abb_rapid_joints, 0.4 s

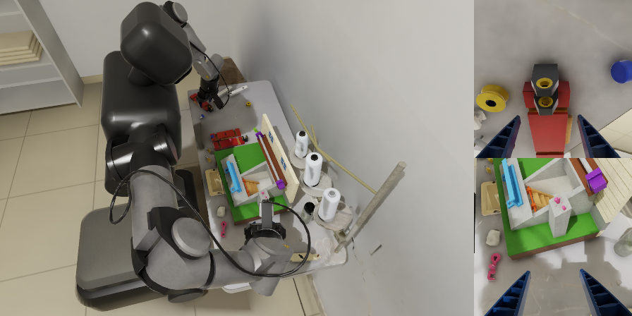R joints -17 -103 49 -97 21 -50 -26, 289 -322 193, 18 68 -72, 98 -21 4, 52. L joints -52 84 -94 -99 -109 -51 -69, 211 483 30, -13 23 -97, -87 -50 0, 58. Camera 115 -677 1085, 14 58 -80, 97 -23 0
T_ROB_R: MoveAbsJ [-17.3,-103.3,49.0,-97.5,20.8,-49.6,-26.4], vmax, fine, tool0;
T_ROB_R: g_MoveTo 52.3;
T_ROB_L: MoveAbsJ [-52.1,83.9,-93.8,-98.7,-109.3,-51.4,-69.3], vmax, fine, tool0;
T_ROB_L: g_MoveTo 57.7;

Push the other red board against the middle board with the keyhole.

T_ROB_R: g_MoveTo 53.0;
T_ROB_L: MoveAbsJ [-51.1,82.4,-94.2,-96.6,-109.8,-49.9,-69.0], vmax, fine, tool0;
T_ROB_L: g_MoveTo 57.9;
